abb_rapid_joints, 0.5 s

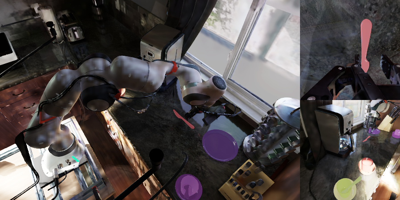R joints -35 36 12 -85 7 115 -122, 634 -245 75, -1 25 -97, -100 -6 0, 38. Camera 107 -614 915, 37 54 -76, 82 -57 0
MoveAbsJ [-34.6,36.1,11.7,-85.0,7.1,114.5,-122.1], vmax, fine, tool0;
g_MoveTo 38.4;

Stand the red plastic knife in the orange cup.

MoveAbsJ [-34.8,37.4,11.8,-83.5,7.7,112.9,-124.2], vmax, fine, tool0;
g_MoveTo 38.3;
